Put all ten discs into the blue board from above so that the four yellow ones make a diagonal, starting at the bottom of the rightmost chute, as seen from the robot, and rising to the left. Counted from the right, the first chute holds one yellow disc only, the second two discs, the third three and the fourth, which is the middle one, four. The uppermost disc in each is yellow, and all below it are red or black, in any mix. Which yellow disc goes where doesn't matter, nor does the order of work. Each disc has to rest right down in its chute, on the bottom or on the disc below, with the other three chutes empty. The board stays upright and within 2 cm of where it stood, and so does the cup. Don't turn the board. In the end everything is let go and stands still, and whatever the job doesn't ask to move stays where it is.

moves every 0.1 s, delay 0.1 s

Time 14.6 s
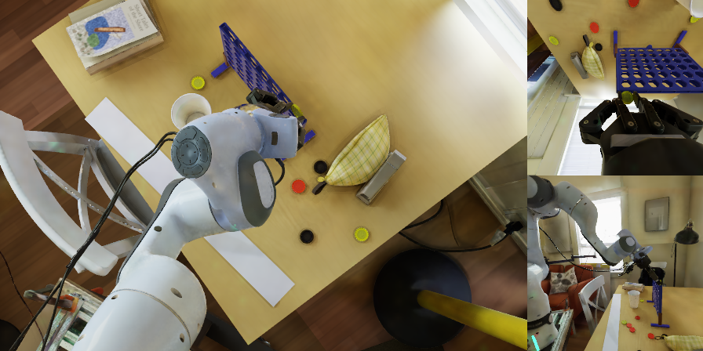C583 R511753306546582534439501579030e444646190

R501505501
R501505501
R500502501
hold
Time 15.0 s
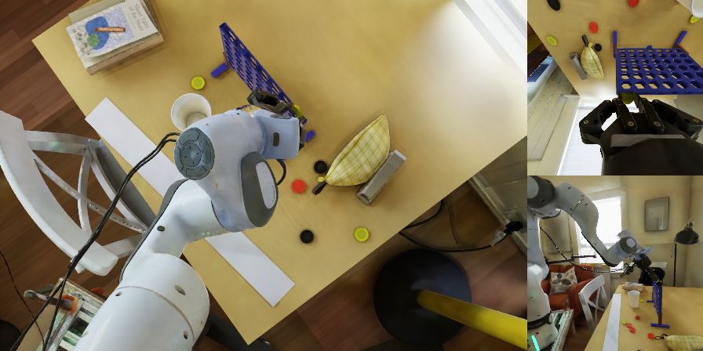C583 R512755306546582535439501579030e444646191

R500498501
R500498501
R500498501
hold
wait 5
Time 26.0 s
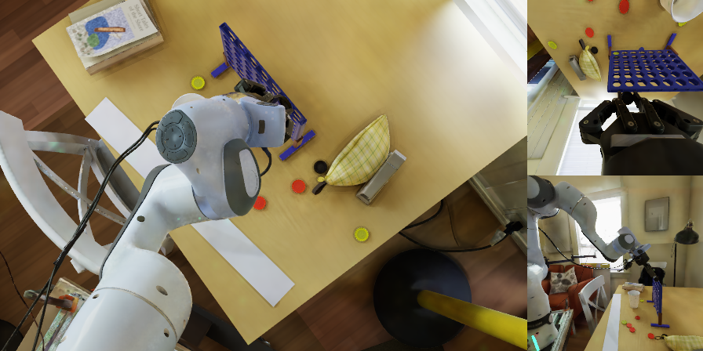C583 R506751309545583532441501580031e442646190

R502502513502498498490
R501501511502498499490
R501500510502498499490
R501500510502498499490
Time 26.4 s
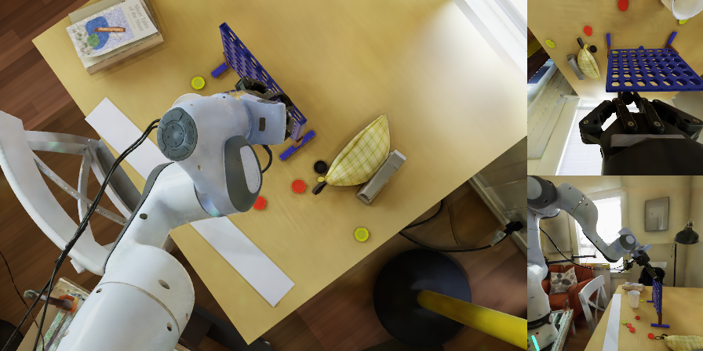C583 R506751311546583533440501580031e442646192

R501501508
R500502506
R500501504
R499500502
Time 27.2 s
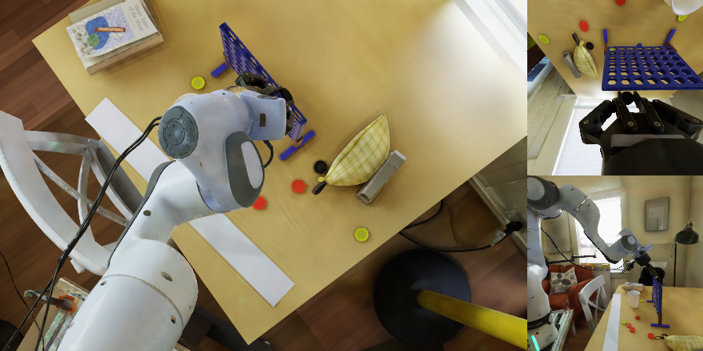C583 R507752313546582535439500579031e443647193

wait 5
R499502498
R498505497
R498507498
R499509498
R499510499
R499511499
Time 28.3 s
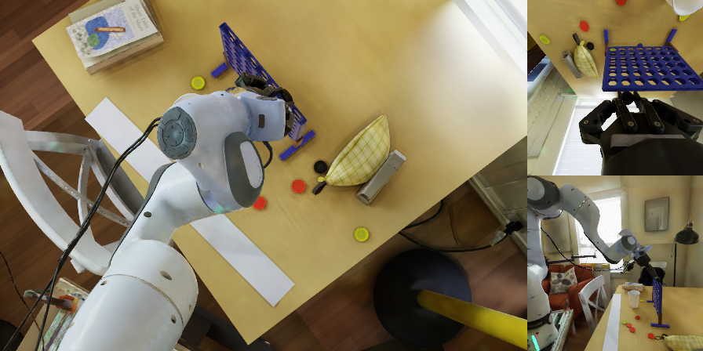C583 R507752313546582535439501580031e443647194

R499509500
R499507500
R499505500
R499504500
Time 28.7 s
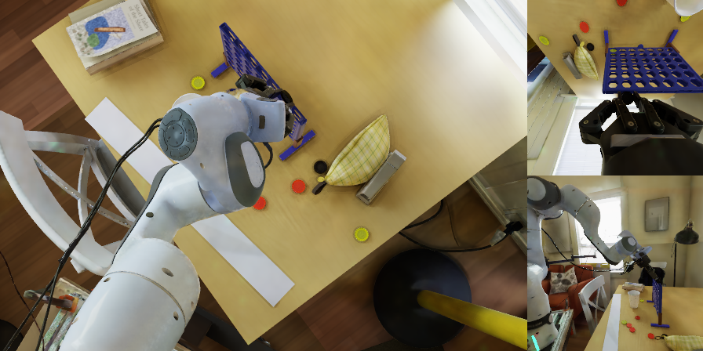C583 R507754313546582535439501580031e444647194

R499504500
R499504500
R499503500
hold
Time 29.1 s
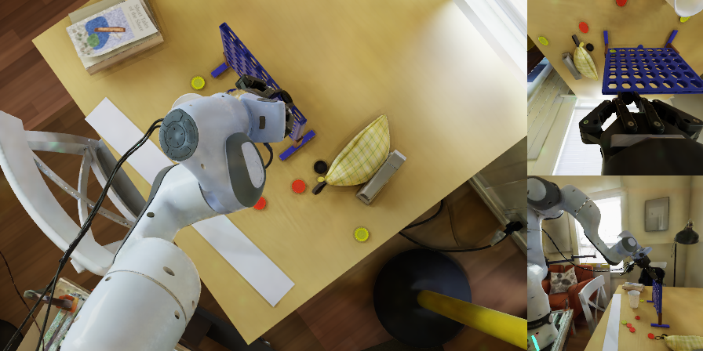C583 R507754313546582535439500579031e444647195

hold
hold
hold
R500500499500500500517
R500500499500500500517
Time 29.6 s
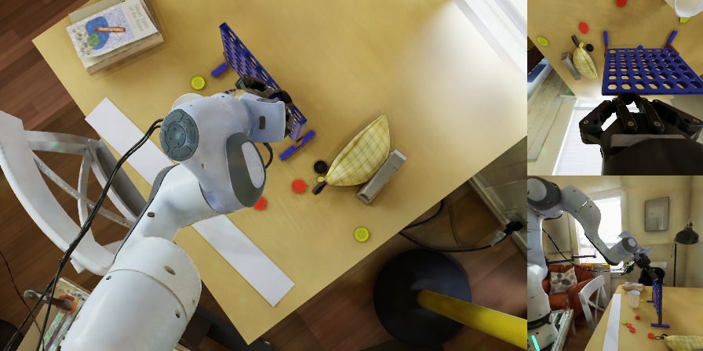C583 R506755313546582535439500579031e444647195

R500500499500500500517
R500500500500500500508
R494497494498501503518
R489495489496502507518
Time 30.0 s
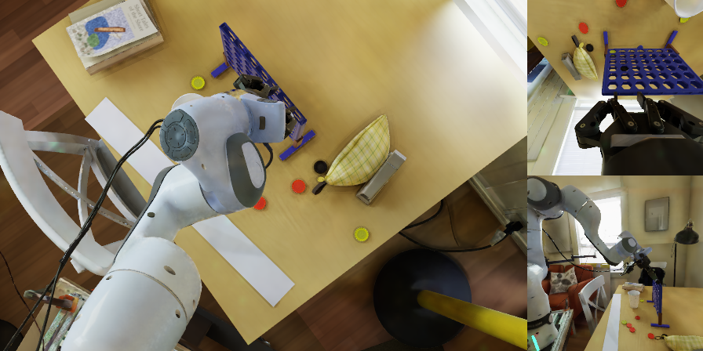C583 R506755313546582535439500579048e444647194

R480499479493504514518
R473502469490505518509
R468509461487505521500
R466515456487505522500
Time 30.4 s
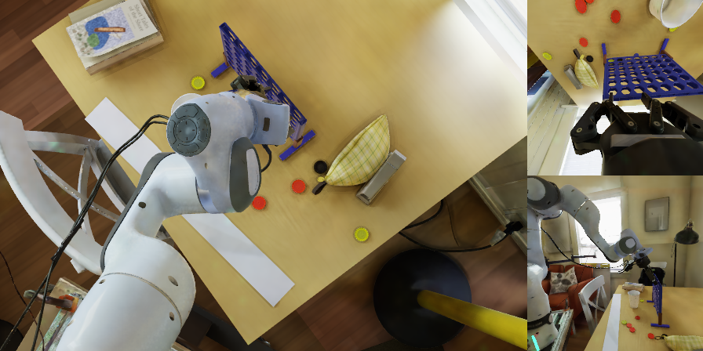C583 R503756310536588530444495583066e443647193

R473513464490502517500
R474517465490502517500
R473521464489503519500
R477517470491502516500
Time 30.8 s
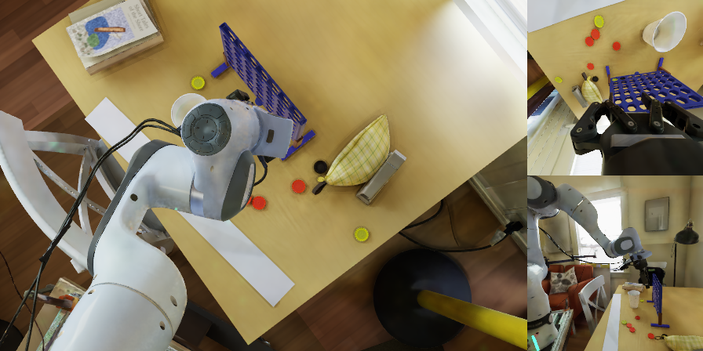C583 R496762301522596520450493586066e441646191

R476520471491502518500
R475524470490503520500
R477520475492502517500
R477524477492502518500
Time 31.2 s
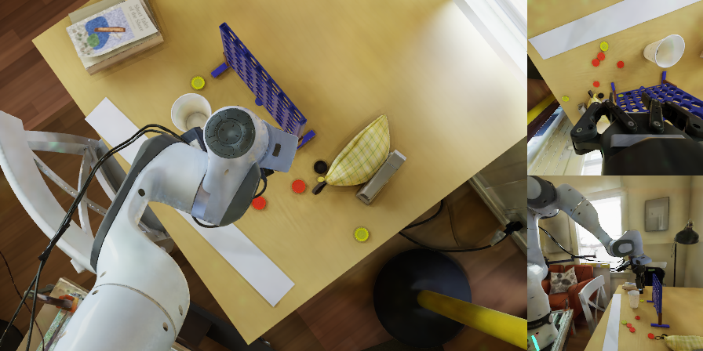C583 R491769292507599511456493589066e442646191

R476529476491502521500
R478524481492501518500
R479527481492502520500
R478529482492503522500
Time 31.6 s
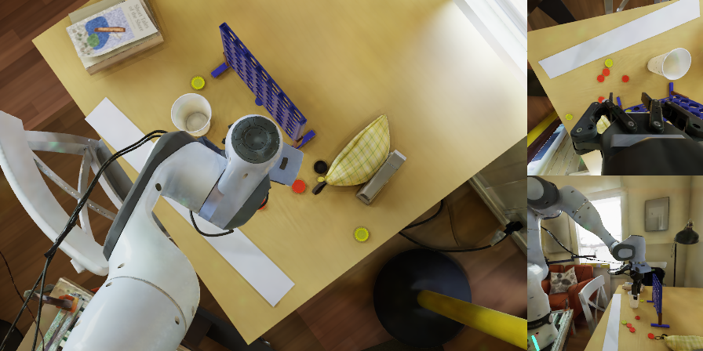C583 R487777285493600504461494592066e444647193

R480523487494502519500
R481526488493502520500
R479529488492503522500
R481522492494502519500
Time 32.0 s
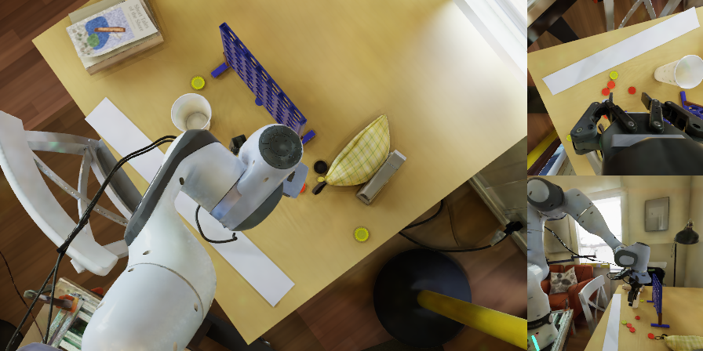C583 R483785278478597497467495594066e447649198

R482527492494503521500
R481530492494504523500
R482523495495503520500
R483527496495503522500
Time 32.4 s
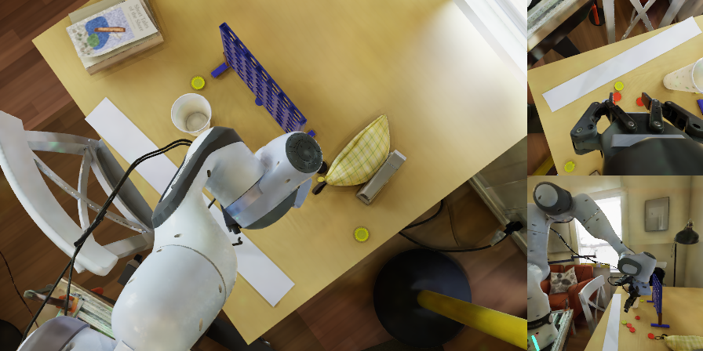C583 R479794272463592491472498596066e453654204

R482529496494504523500
R483523500496503521500
R486524502497503520500
R486522505498503519500
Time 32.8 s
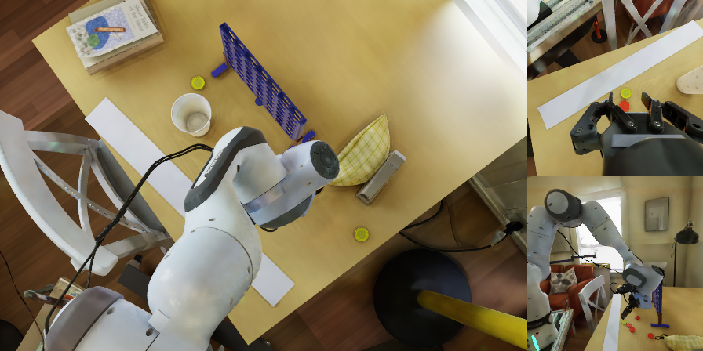C583 R477804268449585487477502597066e460660211

R486519506498503518500
R487512509499502515500
R488509510501502514500
R488506512502501512500
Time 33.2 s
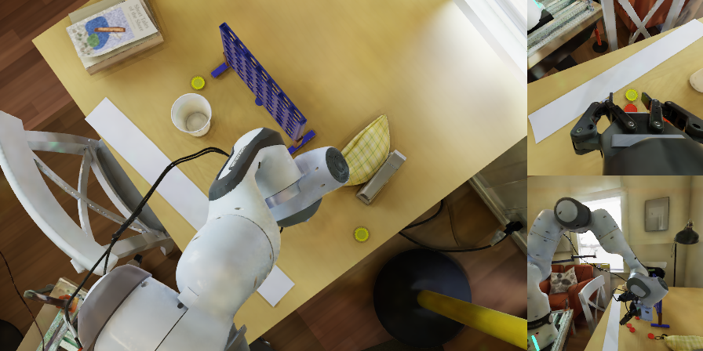C583 R476811265440578484480504598066e465667216

R488504512502501512500
R488503512502501511500
R488501512502501510500
R488500512503501509500
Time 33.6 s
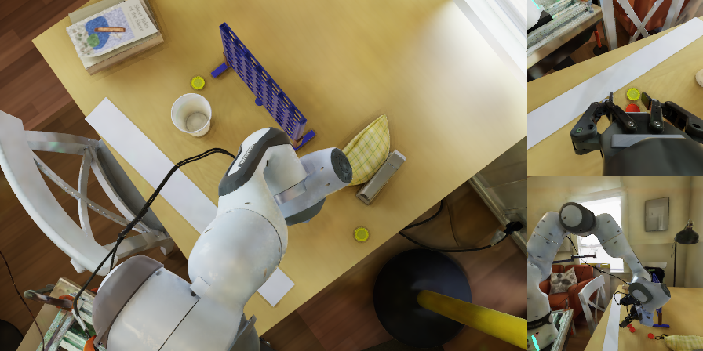C583 R475815265437576483480506598066e468671218

R488500512504501509500
R489500512504501508500
R489499512504501508500
R489498512504501507500
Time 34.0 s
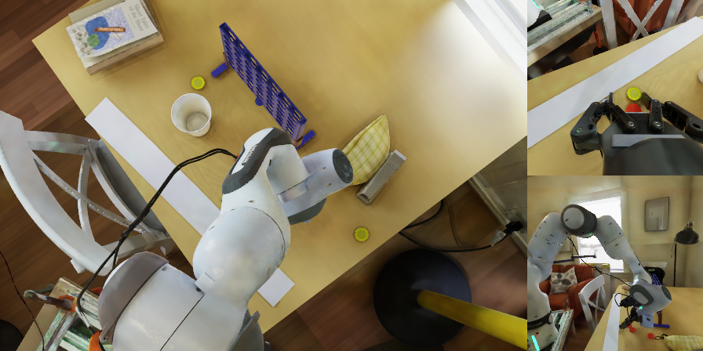C583 R475817265436575483481505598066e469673219

R489498512503501507500
R489498512503501507500
R489498512503501507500
R489498512503501507500
R491498510503500506500
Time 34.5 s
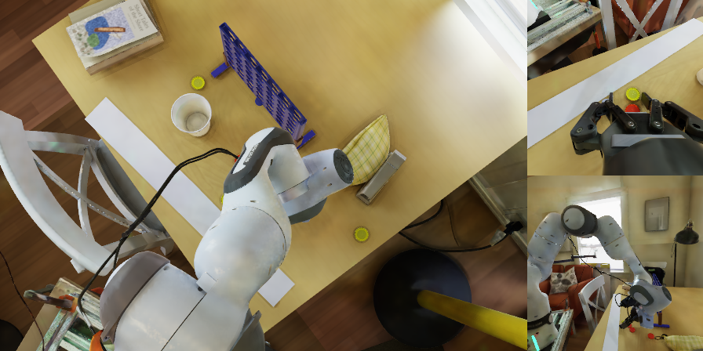C583 R474817266434574484481504598066e470673219

R494498506502500504500
R497498503
R499498501
R500498500
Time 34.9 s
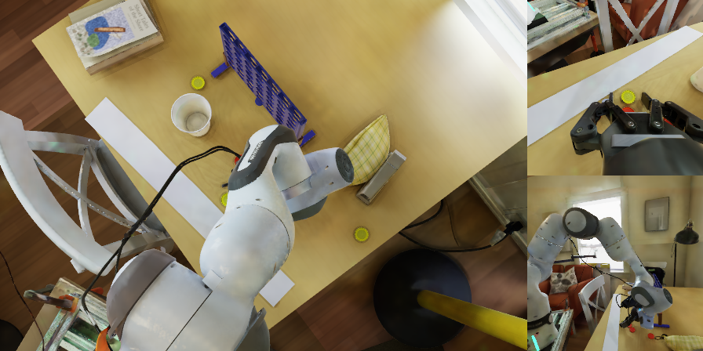C583 R472817268431571486481501598066e471675220

R500498499
R500498499
R500498499
R500498499
R500498499
R500498499
R500498499
R500498499
R500497499500500500460
R500497499500500500460
R500498499500500500460
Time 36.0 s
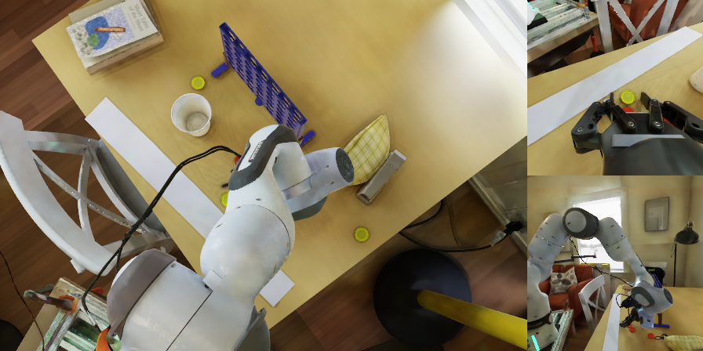C583 R472817268431571486481501598058e471675220

R500499498500500500464
R500500498500500500473
R500501498500500499482
R500501499500500499487
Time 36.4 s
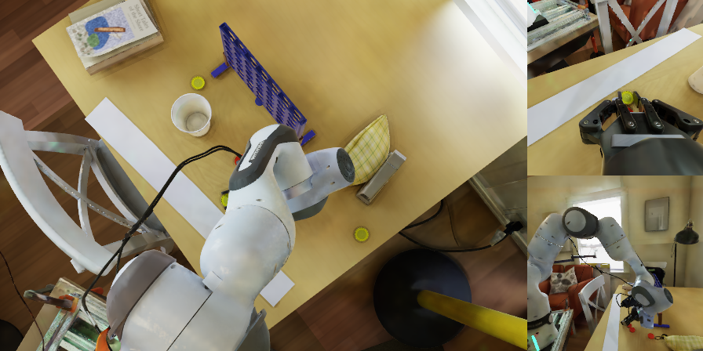C583 R472816268430570486481501598031e471674219

R500501499500500499487
R500493499500500499487
R501485500
R503472503502499495490
R505461506504497491490
R507451509507495484490
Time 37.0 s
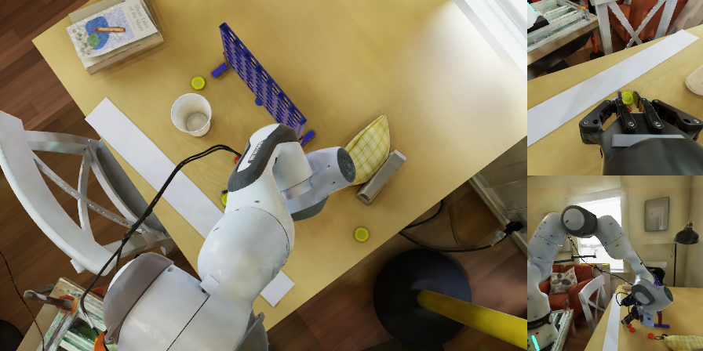C583 R473813269431571487481500598031e469672218

R509447511508493478490
R510446513509492474490
R511447514510493472490
R513449515510493471490
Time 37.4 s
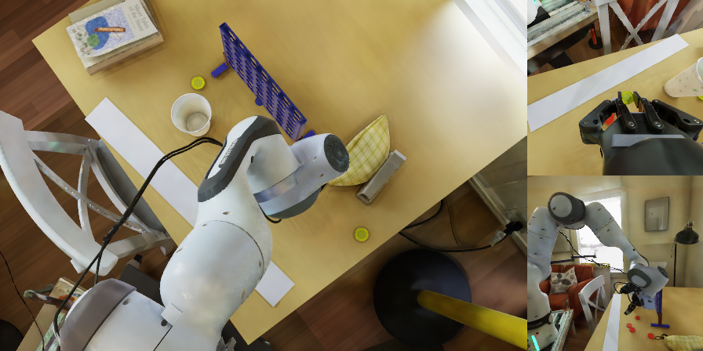C583 R476799275445583490474494596031e460661210

R515451515510494472490
R517452517510494472490
R519453520511494472490
R520454522511494473490
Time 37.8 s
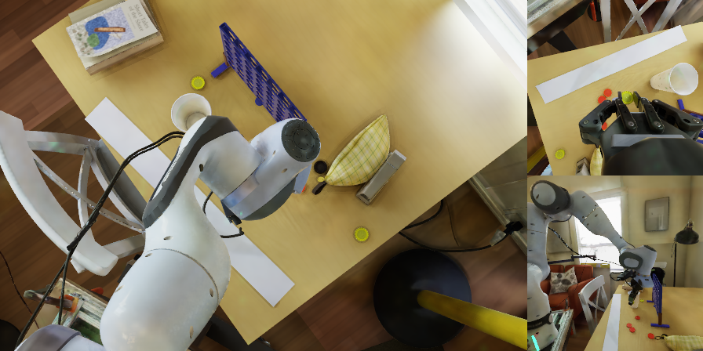C583 R480784281469595497465492593031e449651200

R521455524511494473490
R521456527512494473490
R522457529512494473490
R522459531512494474490
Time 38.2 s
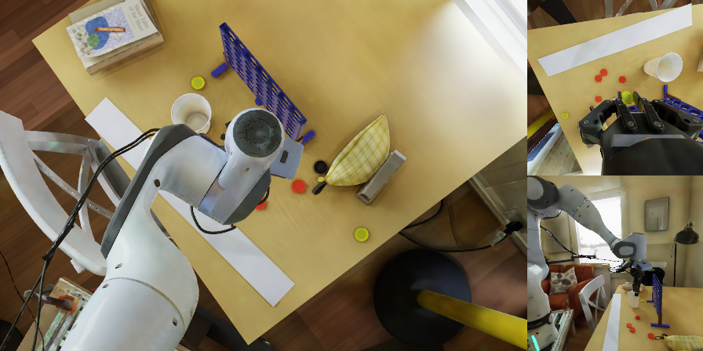C583 R487771288495600506455492589031e443646192

R522459533512494474490
R523461535513494475490
R524463537513493475490
R523469535512494477490
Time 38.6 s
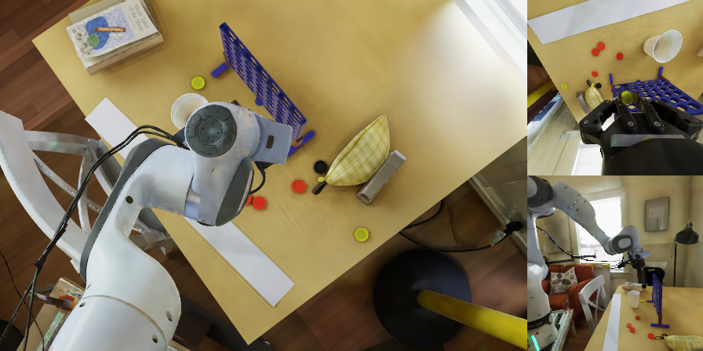C583 R494759298520596518447495585031e440645188

R520476532511495481490
R517482528509496485490
R513488522507497490490
R513492521506497491490
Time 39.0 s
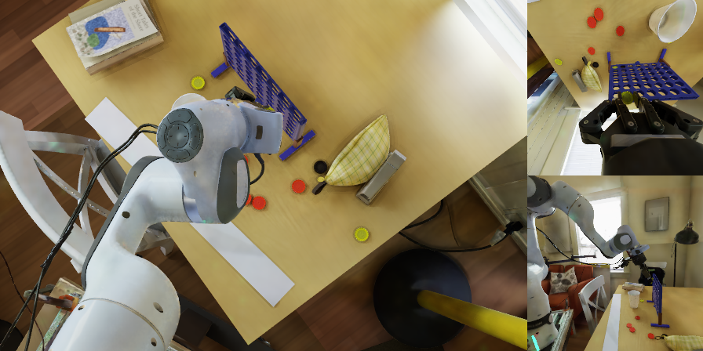C583 R500752304537589528442499582031e440645187

R513495521505498492490
R513497521505498493490
R512499522504498494490
R511500522504498495490
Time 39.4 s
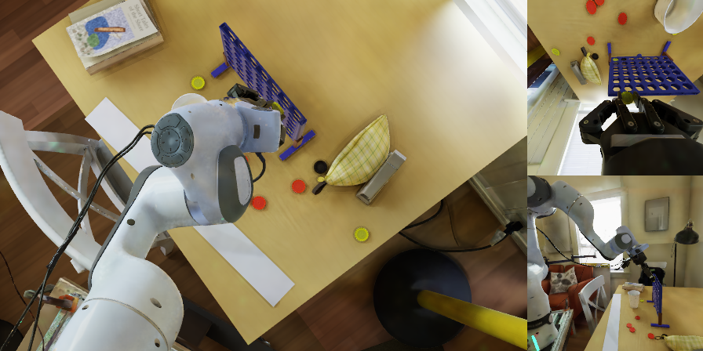C583 R502751306542585531440500580031e440645187

R511501521504499496490
R511503521503499497490
R511504521503499497490
R509503520503499498490
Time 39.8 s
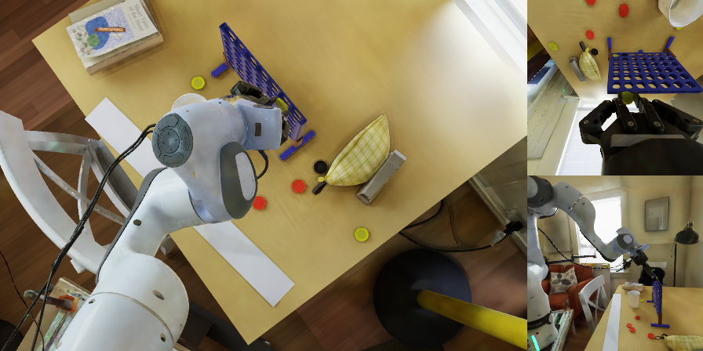C583 R504751308545583533440501580031e441645189

R507502518503499498490
R505501516
R505500515
R504500515
